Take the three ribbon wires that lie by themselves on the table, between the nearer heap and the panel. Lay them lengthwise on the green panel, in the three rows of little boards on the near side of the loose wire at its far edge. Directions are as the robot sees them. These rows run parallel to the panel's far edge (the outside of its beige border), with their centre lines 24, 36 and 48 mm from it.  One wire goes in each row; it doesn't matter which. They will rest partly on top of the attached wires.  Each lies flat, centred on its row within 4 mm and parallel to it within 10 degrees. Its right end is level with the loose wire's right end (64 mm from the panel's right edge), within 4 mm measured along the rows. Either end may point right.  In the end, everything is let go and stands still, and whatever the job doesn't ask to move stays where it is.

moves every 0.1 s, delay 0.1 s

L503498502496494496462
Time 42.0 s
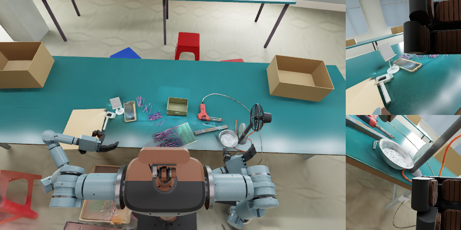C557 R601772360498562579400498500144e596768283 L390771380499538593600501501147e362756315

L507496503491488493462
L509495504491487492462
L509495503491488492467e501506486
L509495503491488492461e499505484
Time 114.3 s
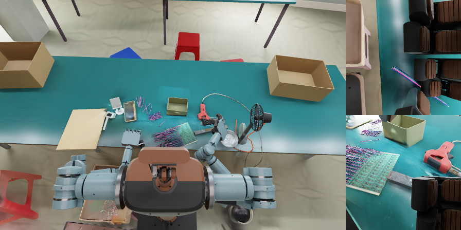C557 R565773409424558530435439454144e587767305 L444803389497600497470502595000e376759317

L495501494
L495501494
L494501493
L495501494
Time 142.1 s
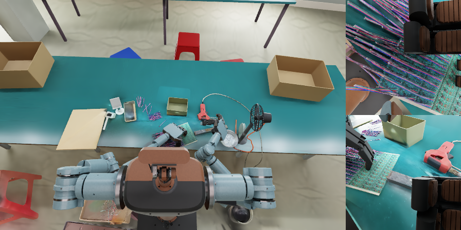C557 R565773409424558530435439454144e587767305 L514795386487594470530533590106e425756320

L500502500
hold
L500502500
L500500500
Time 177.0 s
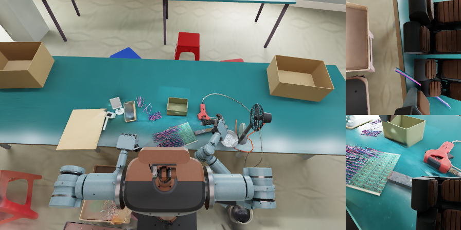C557 R565773409424558530435439454144e587767305 L438803383497600497471502596000e373763296

L498500497
L498500497
L498501498
L499501498
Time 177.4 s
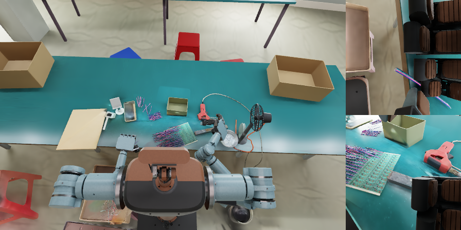C557 R565773409424558530435439454144e587767305 L437803382497600497471502596000e373763295

L499500498
L498501498
L498501498
L498500498
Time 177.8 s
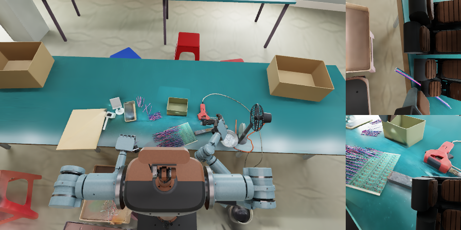C557 R565773409424558530435439454144e587767305 L436803381497600497471502596000e372762295

L499500498
L499501498
L498501498
L498500498
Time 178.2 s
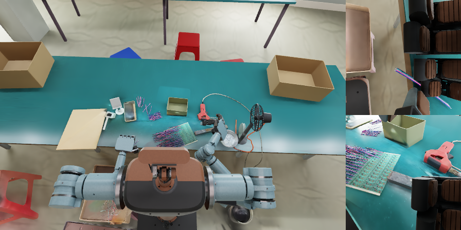C557 R565773409424558530435439454144e587767305 L436803380497600497471502596000e371762294

L499500498
hold
hold
hold
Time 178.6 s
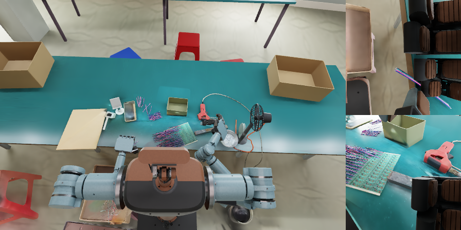C557 R565773409424558530435439454144e587767305 L435803380497600497471502596000e371762294

hold
L499495500
L500489500
L500491500501499500500
L500495500
L500497499502499501514
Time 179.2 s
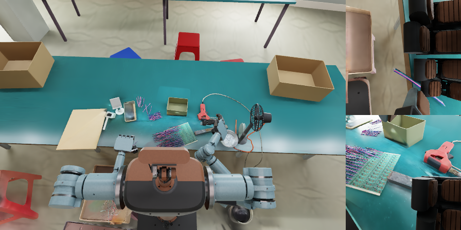C557 R565773409424558530435439454144e587767305 L435801379496600497470501595000e371762294

L500497499503498502506
L501498499504498503500
L501498499505497503500
L500498499505497503505
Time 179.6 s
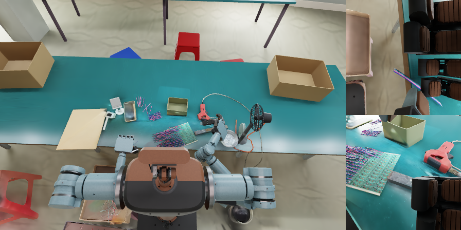C557 R565773409424558530435439454144e587767305 L435799379492600503467495594004e373763293

L500498499505497503505
L500498499506496504505
L501498498507495505500
L501498498508495505500
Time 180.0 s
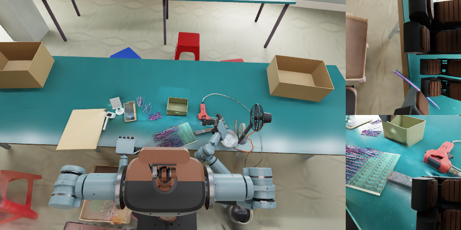C557 R565773409424558530435439454144e587767305 L434798378485598511462484591006e378765291

L500498498509495505500
L500498498510494507507
L500499498510493507507
L501499497511493507508
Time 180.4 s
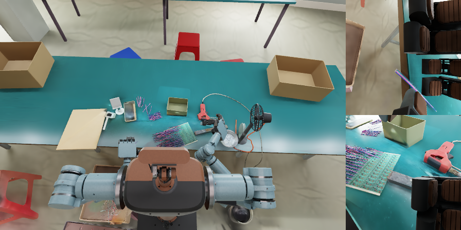C557 R565773409424558530435439454144e587767305 L434797377474594523457467584011e387767290

L500498497511492508506
L500498497512492508507
L501498497513492508505
L501500498507496506500
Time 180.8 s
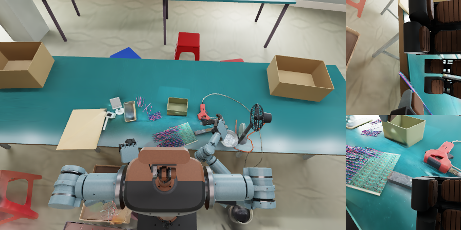C557 R565773409424558530435439454144e587767305 L434797375458583537453445569020e399768290

hold
hold
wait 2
L497503499500499499500
L494505497
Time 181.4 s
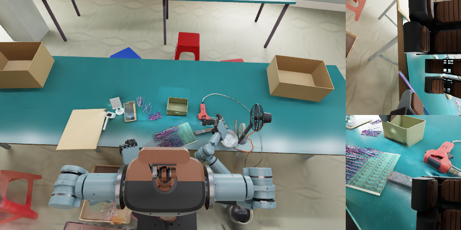C557 R565773409424558530435439454144e587767305 L434797375457582538453444568020e403768291

L494505496
L497503497
L497503498499499500500
L495504499
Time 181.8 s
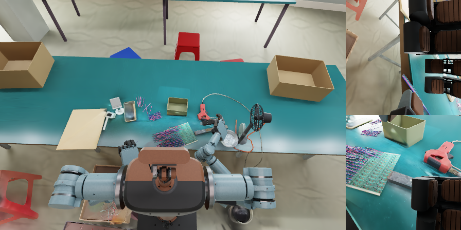C557 R565773409424558530435439454144e587767305 L432798374457582538452444567020e402768291

L495504499
L496504499
L496504499
L497504500
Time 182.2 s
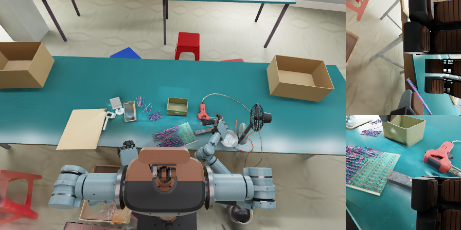C557 R565773409424558530435439454144e587767305 L431800374457582537452444567020e402768291

L497503500
L497502500
L498503500
L498503500
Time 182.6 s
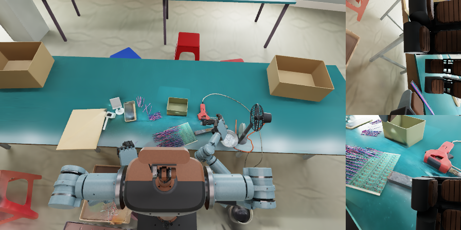C557 R565773409424558530435439454144e587767305 L429801374457582537452444567020e402768291

hold
L499501501
L499502501
L499502501
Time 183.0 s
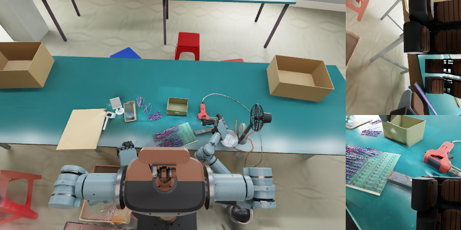C557 R565773409424558530435439454144e587767305 L429802374457582537452444568020e402768291

L499501501
L499501501
L499502501
L499502501
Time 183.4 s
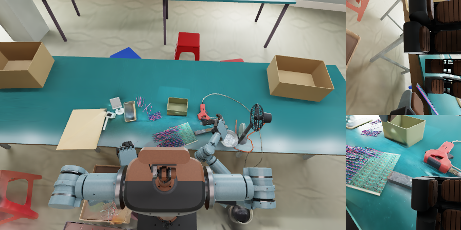C557 R565773409424558530435439454144e587767305 L428803374457582537452444568020e402768291

L499502501
L499501501
L499502501
L499502501
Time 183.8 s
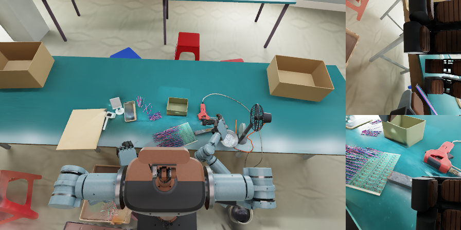C557 R565773409424558530435439454144e587767305 L428803375457582538451444567019e402768292

hold
hold
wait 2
L499500500
L499498500
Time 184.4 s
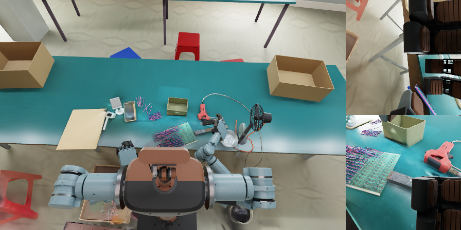C557 R565773409424558530435439454144e587767305 L428803375457582538451444567019e402768292

L500499500500499500490
L500500500500499500490
hold
hold
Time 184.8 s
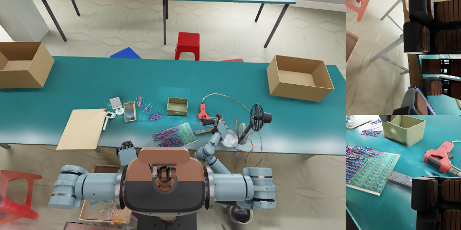C557 R565773409424558530435439454144e587767305 L427803375456582537451444567009e402768292

hold
hold
L500500500500500500490
L500500500500500500490
hold
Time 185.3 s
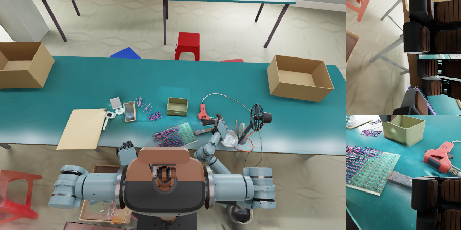C557 R565773409424558530435439454144e587767305 L427803375456582537451444567003e402768292

hold
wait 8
L501493501
L502486502
L506484507
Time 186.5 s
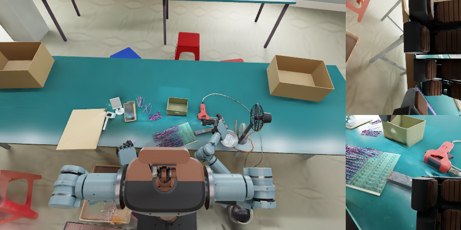C557 R565773409424558530435439454144e587767305 L427801376456582537451444567000e402768292

L510485513
L514481519
L518476522
L511486513
